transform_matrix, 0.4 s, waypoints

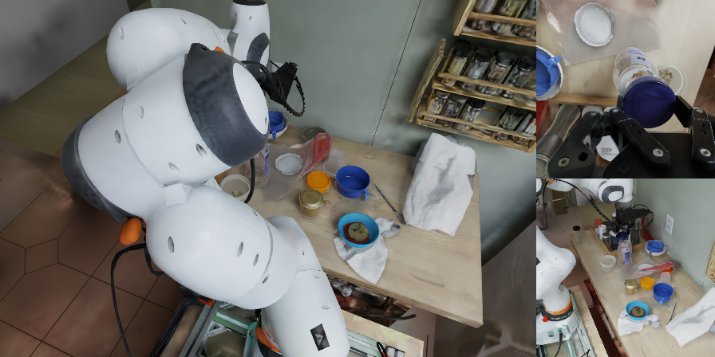R 432 256 234, -2 2 -100, -100 -10 2, 64. Camera -202 -32 854, 60 22 -77, 35 -94 0
matrix: 0.097 -0.995 -0.020 0.432 -0.995 -0.097 0.018 0.256 -0.020 0.018 -1.000 0.234; gripper: 0.064

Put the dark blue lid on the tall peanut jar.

matrix: 0.100 -0.995 0.000 0.439 -0.995 -0.100 0.005 0.254 -0.005 0.000 -1.000 0.221; gripper: 0.024
